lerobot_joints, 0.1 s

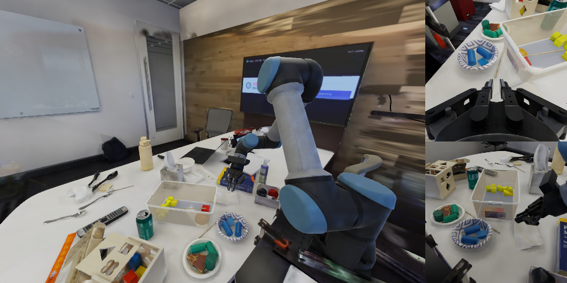R joints -219 -51 108 -108 -67 207, 469 -84 114, -20 68 -71, 96 27 -2, 14. Camera 75 534 645, 62 -71 -34, -74 -67 3
{"j1.pos": -219.3, "j2.pos": -50.7, "j3.pos": 107.8, "j4.pos": -107.8, "j5.pos": -66.9, "j6.pos": 207.4, "grip.pos": 17}

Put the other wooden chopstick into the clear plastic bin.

{"j1.pos": -218.4, "j2.pos": -44.7, "j3.pos": 114.1, "j4.pos": -120.8, "j5.pos": -61.6, "j6.pos": 215.4, "grip.pos": 17}
